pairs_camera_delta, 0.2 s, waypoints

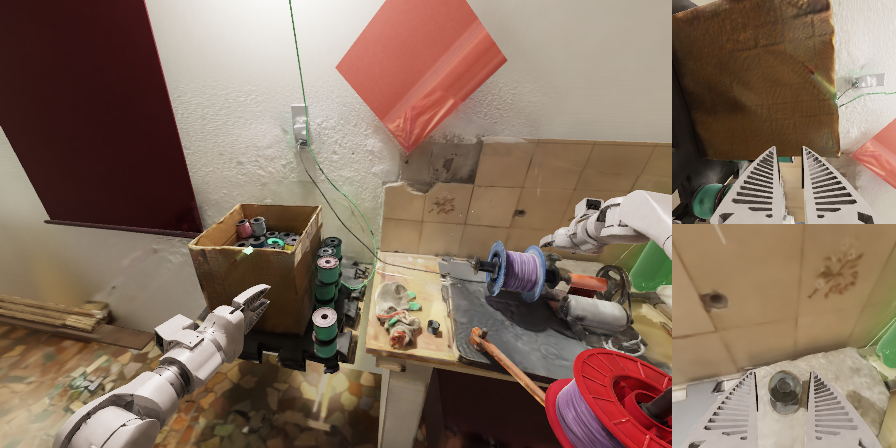R 691 74 847, 33 25 91, 91 19 -38, 69. L -168 167 627, 31 -27 91, 14 -94 -32, 31. Base. Camera 613, 0 -89 -45

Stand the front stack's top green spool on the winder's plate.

R: position x=-4 y=-24 z=-20 rotation rx=-0.8 ry=+0.1 rz=-0.3 grip=+1 | L: position x=+0 y=+0 z=+0 rotation rx=-0.1 ry=+0.1 rz=+0.0 grip=+1 | base forward=+0 left=+0 turn_left=+0.0
